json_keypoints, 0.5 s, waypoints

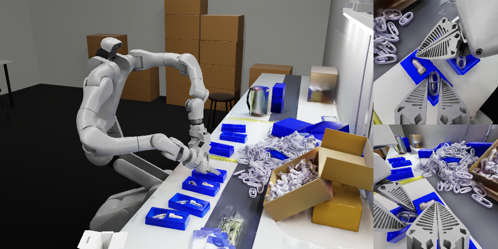R 407 -155 46, 52 60 -61, 76 -65 0, 0. L 326 -114 26, 16 -21 -97, -80 -60 0, 35. Base. Camera 541 -1634 836, -18 92 -34, 98 19 0
{"right": {"points": [344.8, -226.7, 119.5, 399.0, -148.1, 46.2, 414.2, -161.0, 46.3]}, "left": {"points": [307.1, -88.9, 141.8, 303.7, -130.4, 25.9, 347.7, -97.1, 25.9]}, "base": [0.0, 0.0, 0.000]}

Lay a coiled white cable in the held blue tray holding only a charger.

{"right": {"points": [343.8, -226.7, 118.4, 397.5, -148.0, 44.8, 412.7, -160.9, 44.8]}, "left": {"points": [303.3, -80.8, 162.1, 300.3, -122.2, 46.3, 343.3, -89.4, 46.1]}, "base": [0.0, 0.1, 0.000]}
